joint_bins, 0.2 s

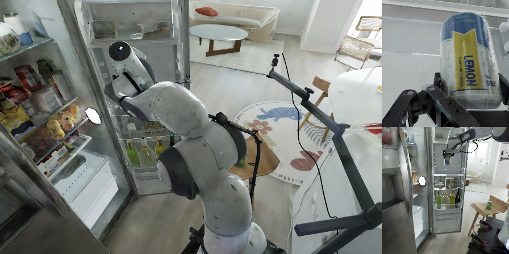R joints -17 12 -4 -88 -21 141 29, 719 -305 1285, 54 -44 -72, 63 78 -1, 67. Camera -34 215 1778, 46 -59 -67, -79 -61 0

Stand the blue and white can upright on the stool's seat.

124 109 123 93 102 139 160 78
